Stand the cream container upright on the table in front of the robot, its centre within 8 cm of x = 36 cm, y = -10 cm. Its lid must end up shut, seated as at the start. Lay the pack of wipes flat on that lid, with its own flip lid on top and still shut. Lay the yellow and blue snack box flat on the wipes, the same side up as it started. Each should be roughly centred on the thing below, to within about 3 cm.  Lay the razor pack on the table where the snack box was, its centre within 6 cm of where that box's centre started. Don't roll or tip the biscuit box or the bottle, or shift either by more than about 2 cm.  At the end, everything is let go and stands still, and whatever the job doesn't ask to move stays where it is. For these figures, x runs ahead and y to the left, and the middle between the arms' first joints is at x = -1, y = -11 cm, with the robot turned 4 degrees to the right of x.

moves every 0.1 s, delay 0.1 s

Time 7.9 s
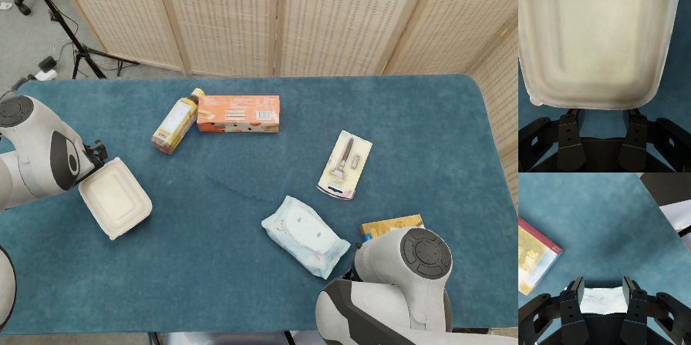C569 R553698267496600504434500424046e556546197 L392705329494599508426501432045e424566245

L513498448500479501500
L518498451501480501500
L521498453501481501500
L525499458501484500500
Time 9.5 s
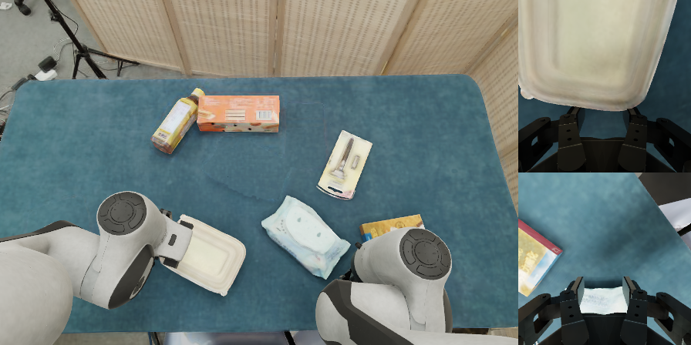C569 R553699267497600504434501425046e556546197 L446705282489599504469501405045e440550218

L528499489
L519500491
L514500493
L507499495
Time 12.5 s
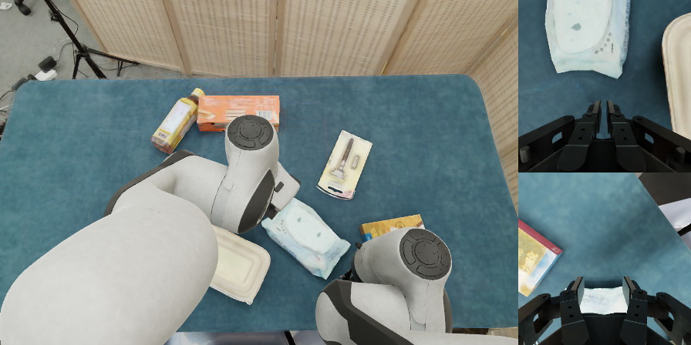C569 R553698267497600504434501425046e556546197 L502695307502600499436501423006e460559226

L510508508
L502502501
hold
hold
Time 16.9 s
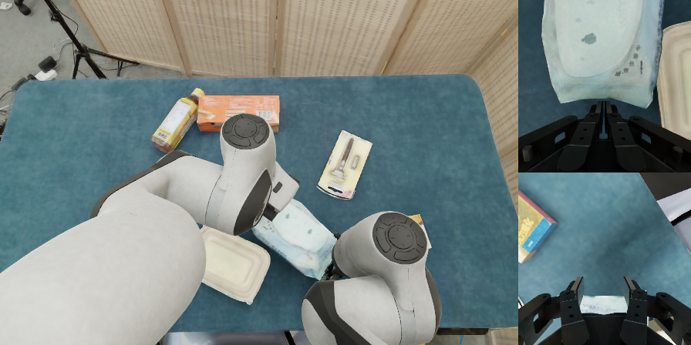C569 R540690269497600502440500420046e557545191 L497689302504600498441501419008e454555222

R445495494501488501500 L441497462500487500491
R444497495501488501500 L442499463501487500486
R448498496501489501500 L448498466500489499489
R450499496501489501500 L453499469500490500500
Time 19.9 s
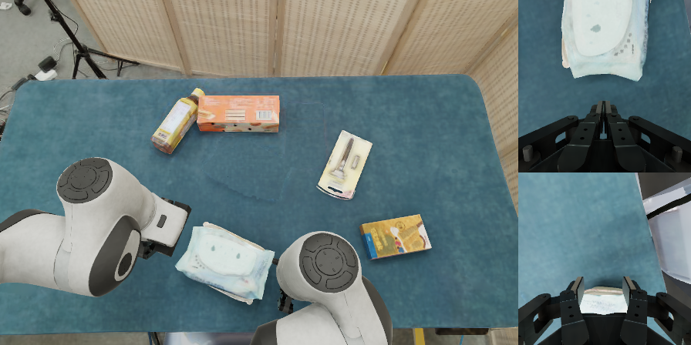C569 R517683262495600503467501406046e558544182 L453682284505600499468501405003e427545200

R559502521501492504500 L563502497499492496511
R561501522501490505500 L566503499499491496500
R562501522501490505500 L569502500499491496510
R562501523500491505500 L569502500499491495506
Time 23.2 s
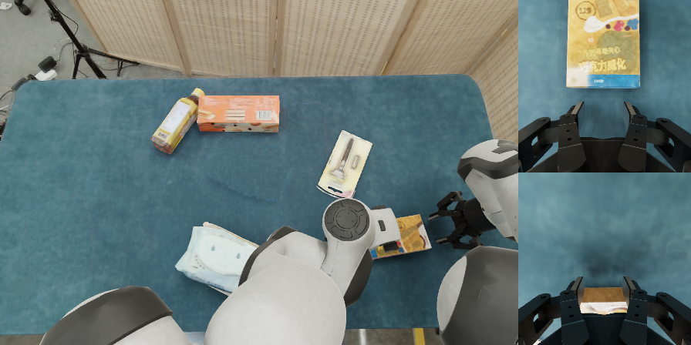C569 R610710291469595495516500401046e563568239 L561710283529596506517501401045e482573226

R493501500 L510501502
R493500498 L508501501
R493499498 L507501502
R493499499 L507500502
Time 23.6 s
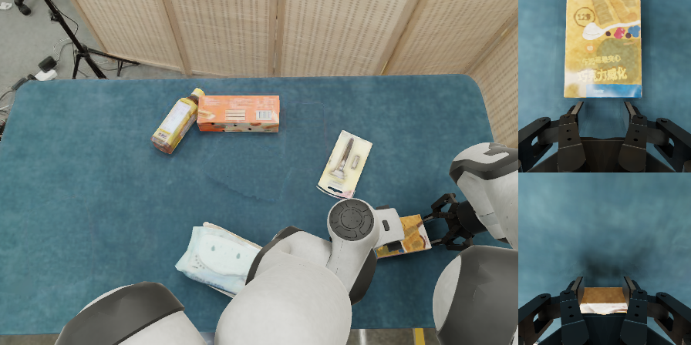C569 R608711291469595495516500401046e563568239 L564710284529595506517501401045e483575226

R495499499 L506500501
R495499499 L506500501
R494490499 L506491501
R494482499 L505483501
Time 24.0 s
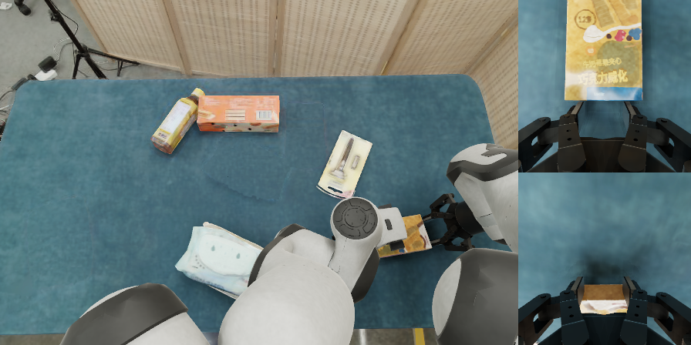C569 R607710291470595496515500401046e562566238 L565710284529596506517501401045e483574226

R494475498 L505474500
R494475497 L504473499
R494484497 L504482499
R493491498 L504491500
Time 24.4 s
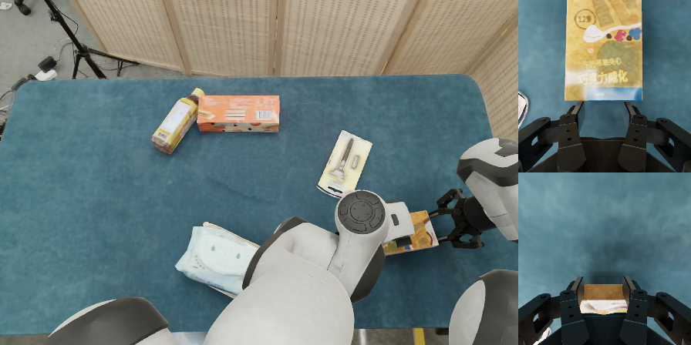C569 R608700292470595496515501401046e562562233 L565701284529596506517501401045e481571223

R493498498 L504497500
R494499498 L505498500
R495499498 L505497500
R495499498 L505497500
R495499498 L505497500
R495499498 L505497500
R494499498 L505497500
R494499499 L505498501
R491494498500501501500 L501493500500501499500
R487489497 L498488500
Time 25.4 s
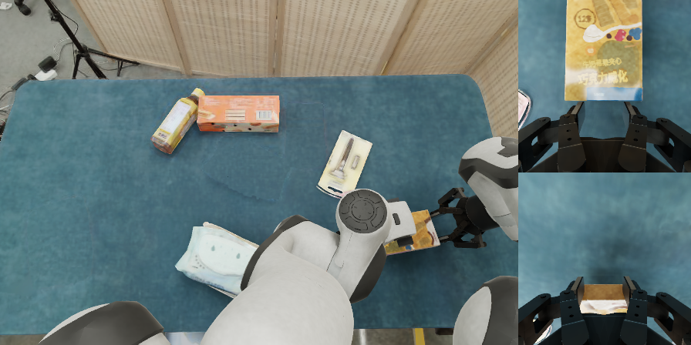C569 R607700291470595496515501401046e562559229 L565700284529596506516501401045e478568222

R470471492499504501500 L480469499500504499500
R456458488499506501500 L465456498500506499500
R438455485500507501500 L447452496500508499500
R433463482500508500500 L443460495500509499500
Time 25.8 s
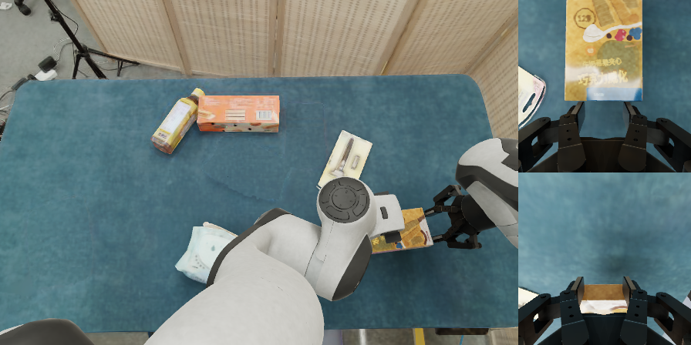C569 R593685288469595499507501400046e562552214 L550685285529596503509501400045e467559218

R431481481499509499500 L441480493500509499500
R432491482500509499500 L442490494500509499500
R432499483500509500500 L443497494500509498500
R432500483500509500500 L444497495500509498500
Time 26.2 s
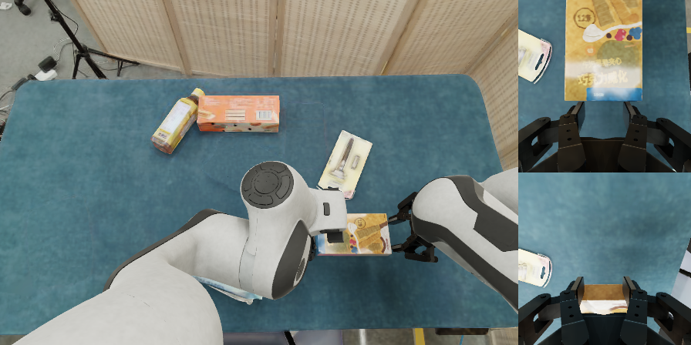C569 R566680281470595502494500400046e564546192 L523681283529596500496501400045e451550211

R431499484500509500500 L443497495500509499500
R431499485501509500500 L443497495500509499500
R431500485501509500500 L444497494499509499500
R431499485501509500500 L444497494499509499500
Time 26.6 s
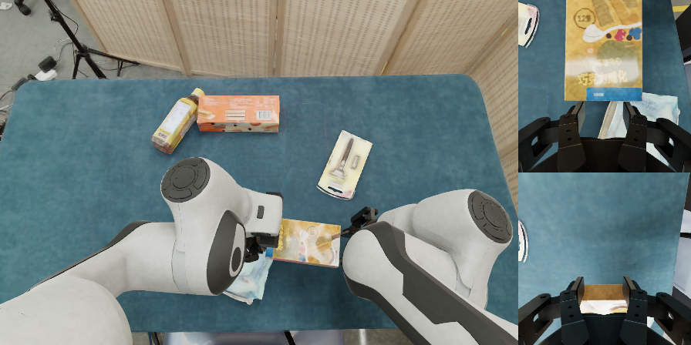C569 R539680275470595505482500402046e564545184 L497680282529596496484501401045e440546206

R431500485501509500500 L444499494500510499500
R431502486501509501500 L445502494500510499500
R437507488501508501500 L451507494499508499500
R445511491501507500500 L458510495499507499500
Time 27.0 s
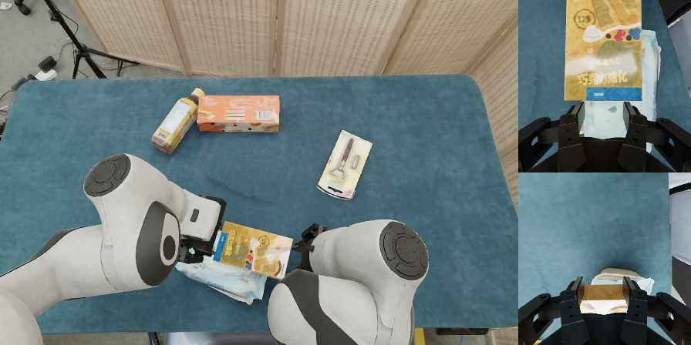C569 R515682269471595509471500404046e560545184 L474681281529595492473501404045e432545202

R462511495501505500500 L475511497500505499500
R474508498501503500500 L487511497500504500500
R488505502 L500508498
R493503503 L504506498
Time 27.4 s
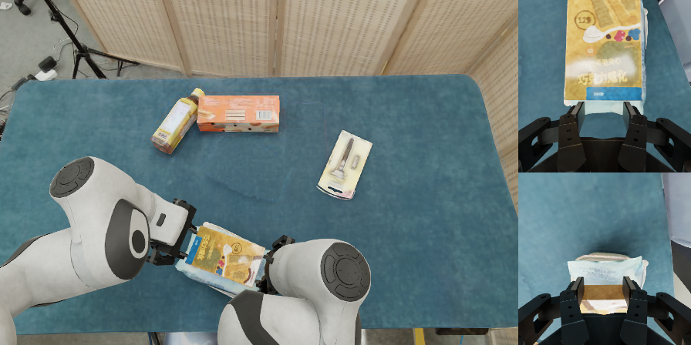C569 R502687265472596510465500406046e552545191 L462686280527596491466501406045e431545203

R495500504 L506503498
R495498504 L506502498
R495497503 L506501498
R495497503 L506500498
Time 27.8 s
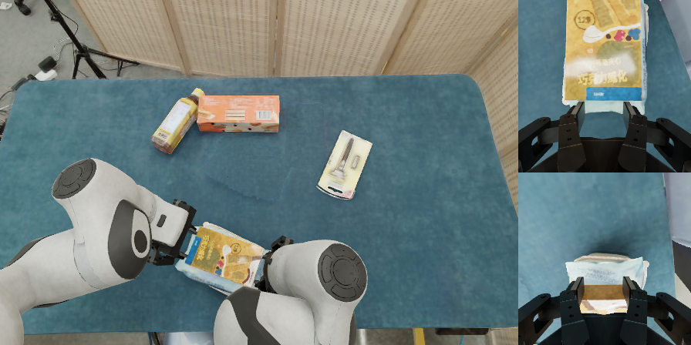C569 R502688266472595510465500406046e551545192 L462687280528596491467501406045e432546205

R495497503 L506500498
R495497503 L506500498
R495497503 L506500498
R495497503 L506500498
R495497503 L506500498
R495497503 L506500497
R496497503 L504500498
R498497502 L503500499
R504497500 L497500501
R511497497 L491500503
R513498496 L487500505
R512499496 L486500506
R510494509500497500500 L486497506
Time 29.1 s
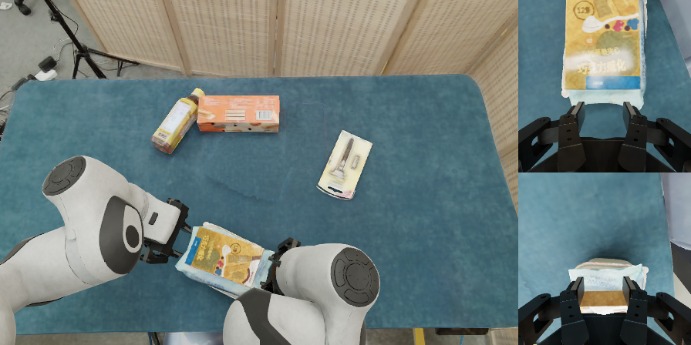C569 R506688265472595511465500406046e553545190 L458687281528595490466500406045e431546205

R513489519500493499500 L484493507
R525490543499486497500 L478484509
R532495558498480495500 L474477510
R538500571498477494500 L472473511
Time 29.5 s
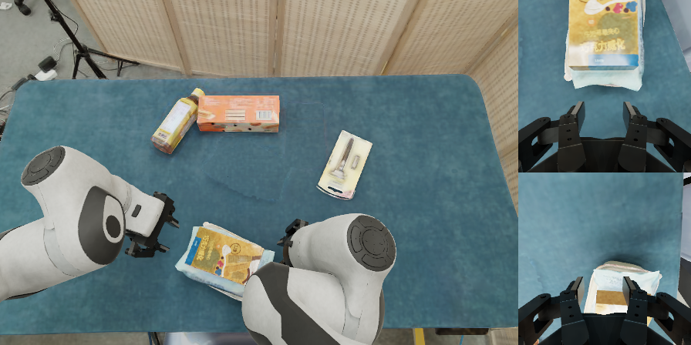C569 R516684280474596506484501401046e553546196 L449682285528595491466501406045e428545203

R535500571499475495500 L472474510
R531499566500474495500 L477477509
R532499563500475494500 L479479508
R532499560500475494500 L486485505
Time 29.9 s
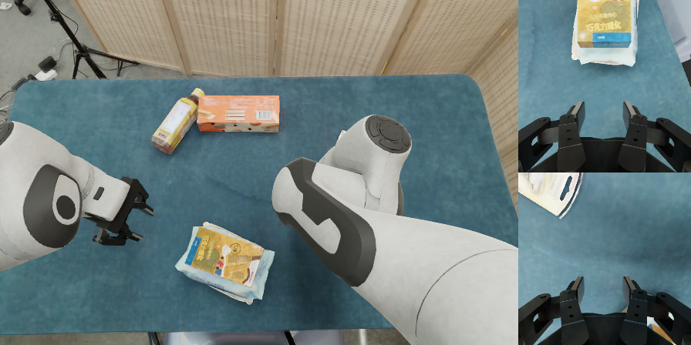C569 R531684308481598497521501402046e547552215 L439672289528595490466501406045e425545198

R531499557501475495500 L491491503
R532503553502475495500 L497497501
R532508550502475495500 L499498501
R532520546502475495500
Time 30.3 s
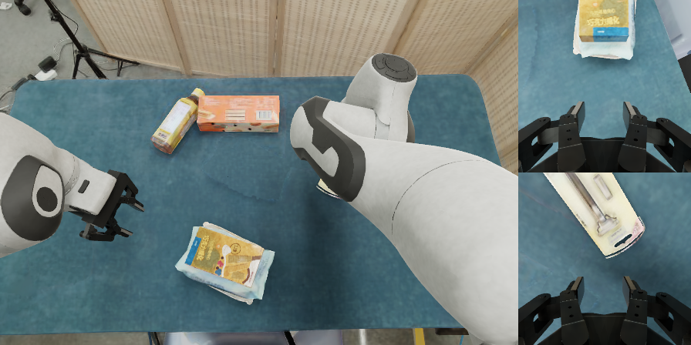C569 R544686330491599495556501417046e545562232 L437670289528595490466500406045e424545197

R533528546503475496500
R535533542504476496500
R535531539505477497500
R529523530504481498500
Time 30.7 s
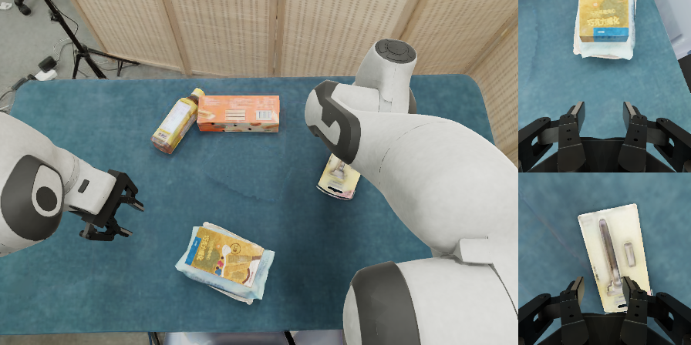C569 R559699347498600498582500443046e547575246 L437670289528595490466500406045e424545197

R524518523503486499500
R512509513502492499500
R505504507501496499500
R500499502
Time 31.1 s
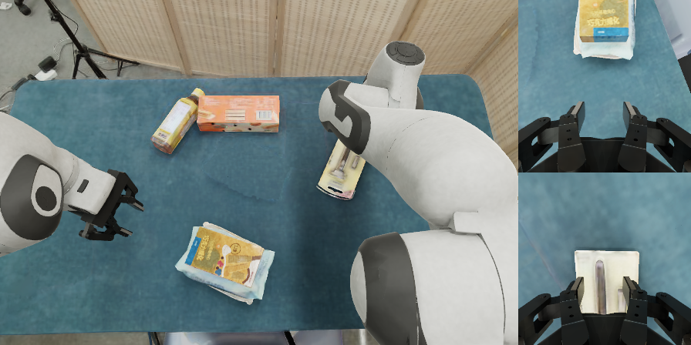C569 R566704353499600500589501455046e550582251 L437670290528595490466500406045e424545197

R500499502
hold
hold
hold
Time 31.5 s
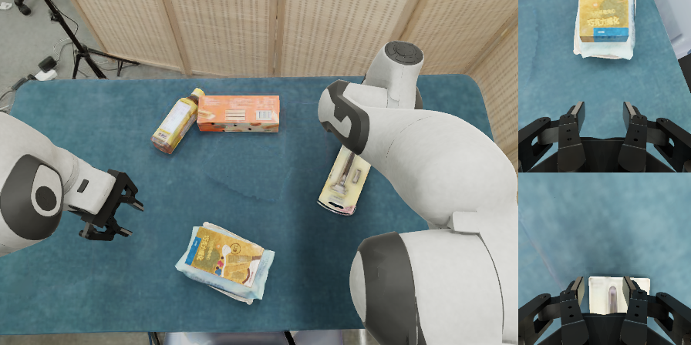C569 R566704353499600500590501455046e550582251 L437670290528595490466500406045e424545197

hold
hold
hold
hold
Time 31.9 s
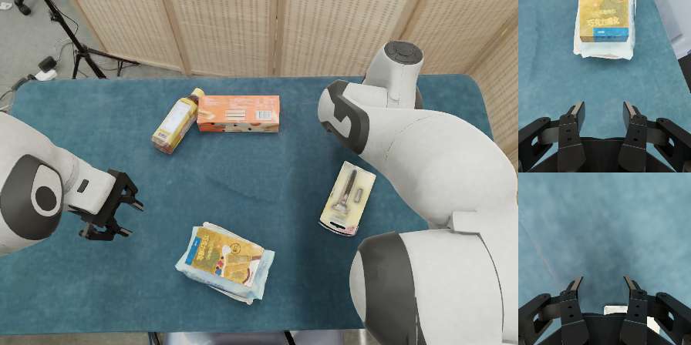C569 R566704353500600500590500455046e550582251 L437670290528595490466500406045e424545197

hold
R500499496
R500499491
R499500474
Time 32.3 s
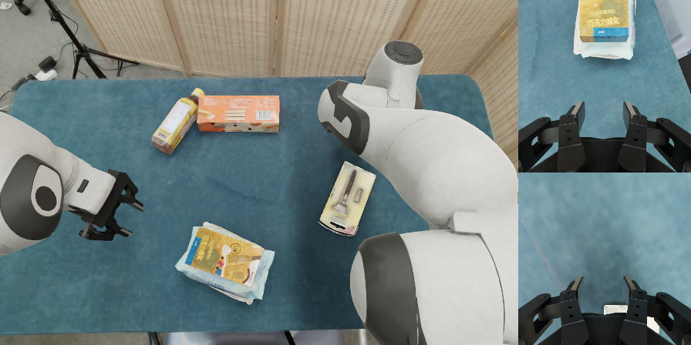C569 R566704352500600500589500455046e550580250 L437670290528595490466500406045e424545197

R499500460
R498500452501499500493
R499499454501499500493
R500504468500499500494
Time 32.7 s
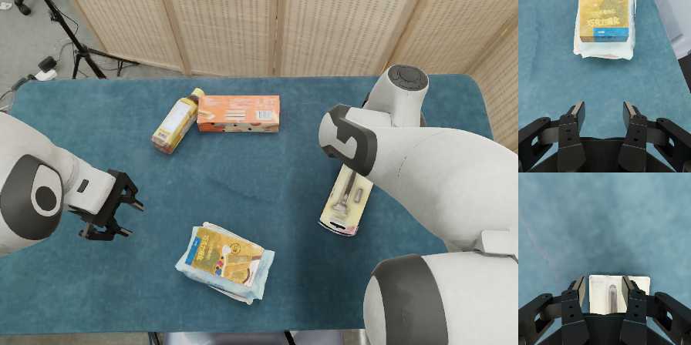C569 R565704337499600500590501456041e550572244 L437670290528595490466500406045e424545197

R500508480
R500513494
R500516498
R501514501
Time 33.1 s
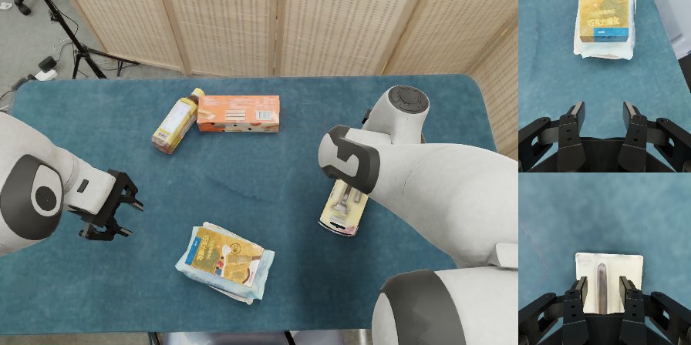C569 R565708329500600499590500456038e551570241 L437670290528595490466501406045e424545197

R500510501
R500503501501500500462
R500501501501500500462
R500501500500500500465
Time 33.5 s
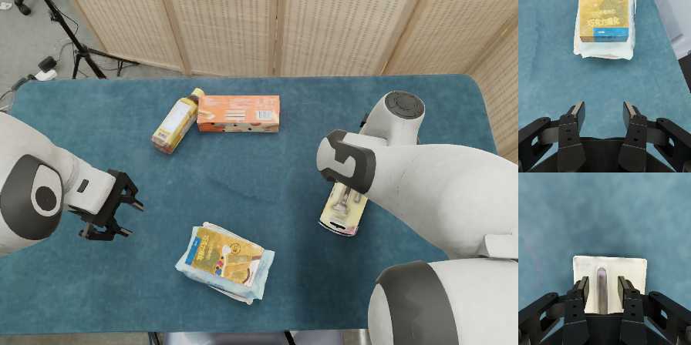C569 R565710330500600500590500457030e551571243 L437670290528595490466501406045e424545197

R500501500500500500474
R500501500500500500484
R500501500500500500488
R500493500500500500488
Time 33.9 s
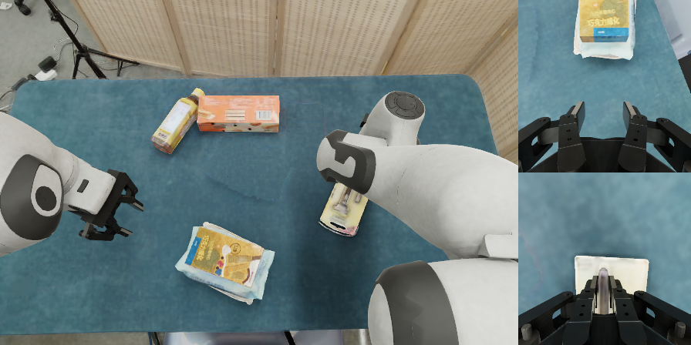C569 R565710330500600500590500457012e551571242 L437670290528595490466501406045e424545197

R500485500500500500488
R500475500
R501472498
R501482498
R501491498
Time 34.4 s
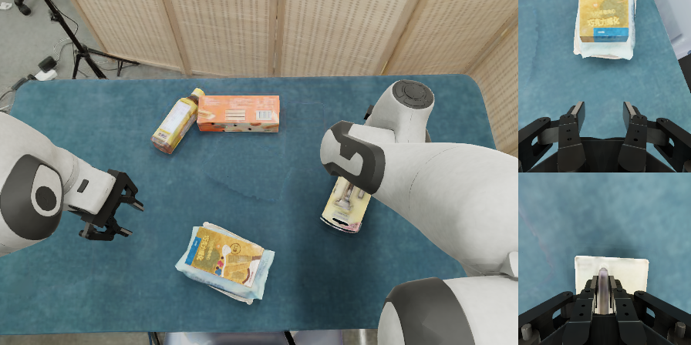C569 R565702330499600500590501457012e551567239 L437670290528595490466501406045e424545197

hold
hold
hold
hold
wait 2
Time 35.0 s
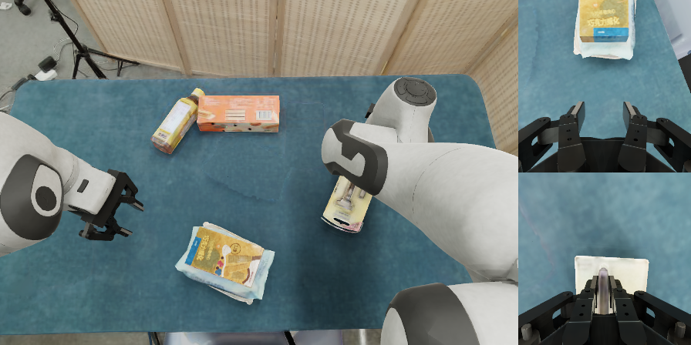C569 R565700330500600500590500457012e551566238 L437670290528595490466501406045e424545197

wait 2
R502500497
R504500494
R516500482
R526500472
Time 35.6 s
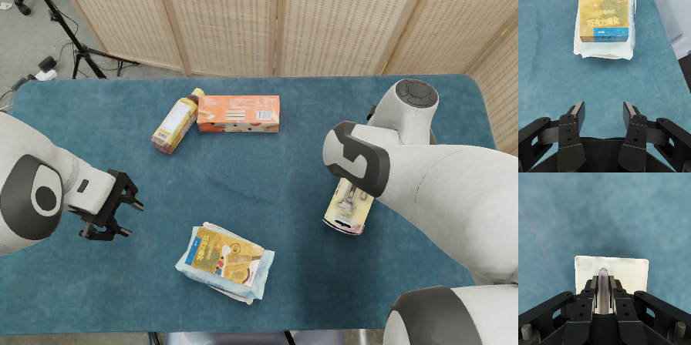C569 R567700327500600500590500456012e552564235 L437670290528595490466501406045e424545197

R538500458
R541500454
R537506457
R532511463
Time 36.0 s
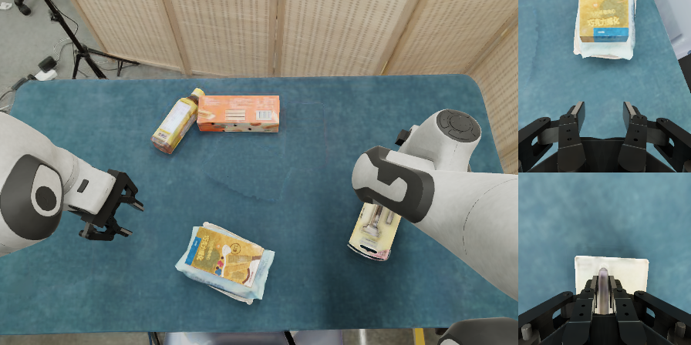C569 R582701311500600499590500456012e557560230 L437670290528595490466501406045e424545197

R520518477
R512521487
R503519498
R500516501
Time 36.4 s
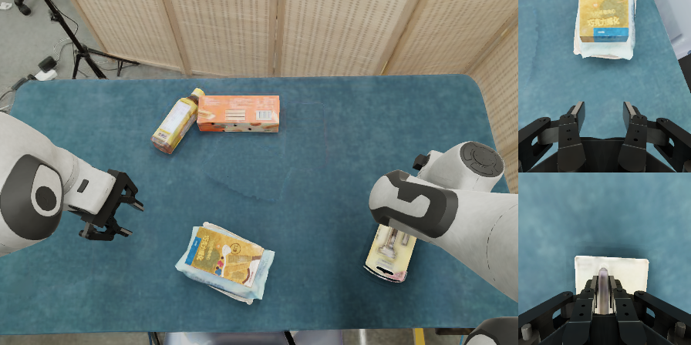C569 R590709301500600499590500456012e561559230 L437670290528595490466501406045e424545197

R499507503
R500503502
R501502501
R500502501
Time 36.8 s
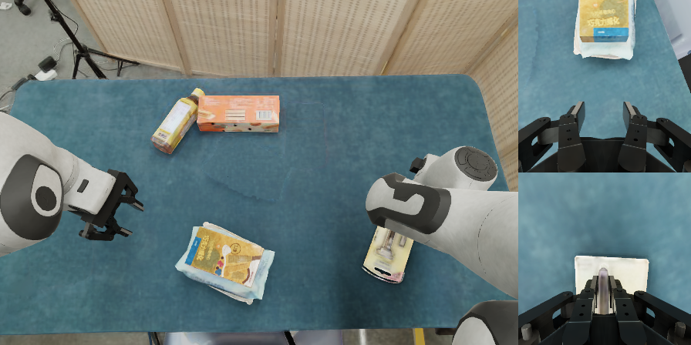C569 R590710301500600500590500456012e561561232 L437670290528595490466501406045e424545197

R500501502
R500501502
hold
R500501501500500500524
R500501500500500500524
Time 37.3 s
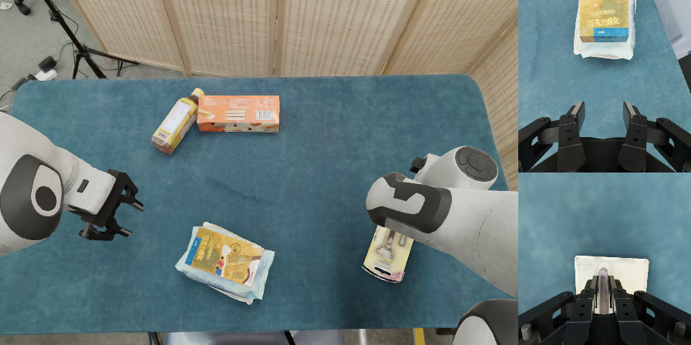C569 R590710301500600500590500456012e561561232 L437670290528595490466501406045e424545197

R500500500500500500523
R500498500500501500515
R500484500500500500506
R500472499
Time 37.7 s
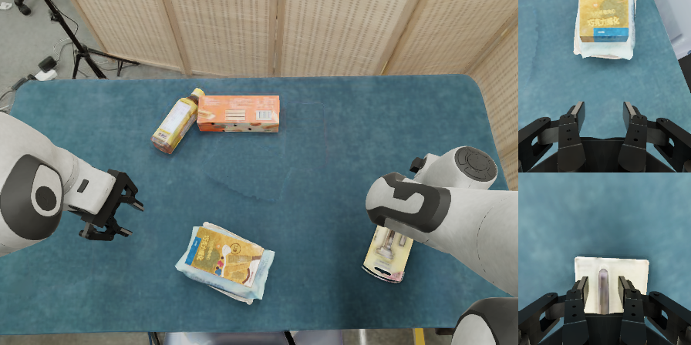C569 R590709302500600500590500456035e561559229 L437670290528595490466501406045e424545197

R500453498
R500445497
R500449497
R500458497
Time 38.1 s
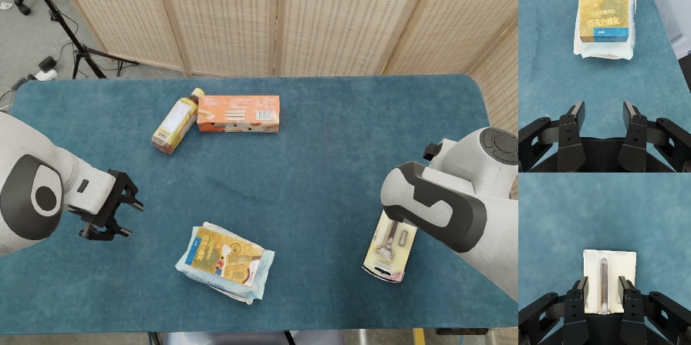C569 R590688302499600501590501457035e561553218 L437670290528595490466501406045e424545197

R500479497
R500489499
R500498499
hold
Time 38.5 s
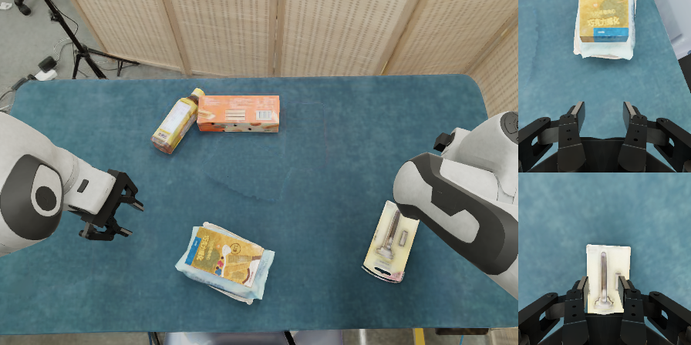C569 R590682302500600500590501457035e561550211 L437670290528595490466501406045e424545197

hold
hold
hold
hold
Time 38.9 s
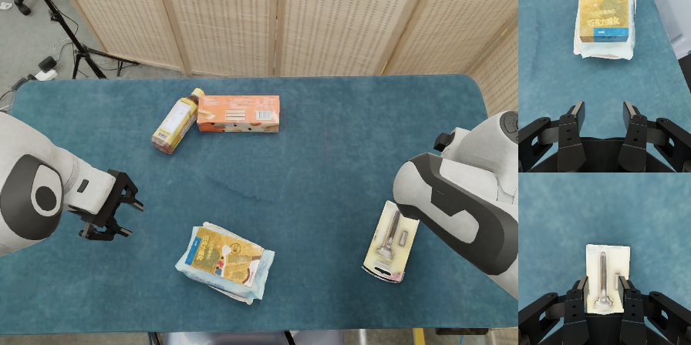C569 R590682302500600500590500457035e561550211 L437670290528595490466501406045e424545197

hold
hold
hold
hold
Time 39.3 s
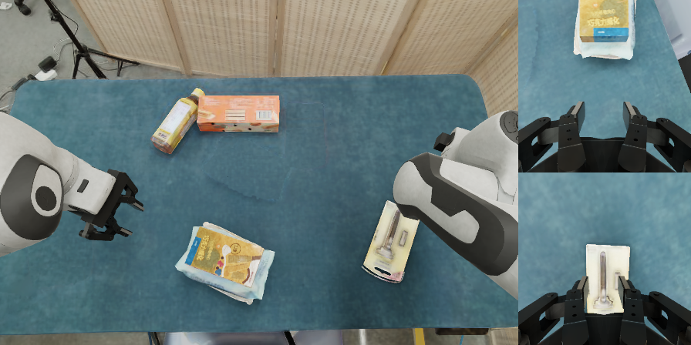C569 R590682302500600500590500456035e561550211 L437670290528595490466501406045e424545197

hold
hold
hold
hold
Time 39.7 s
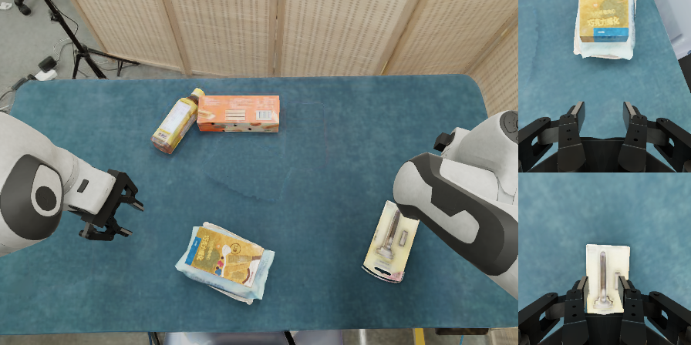C569 R590682302500600500590500456035e561550211 L437670290528595490466501406045e424545197

hold
hold
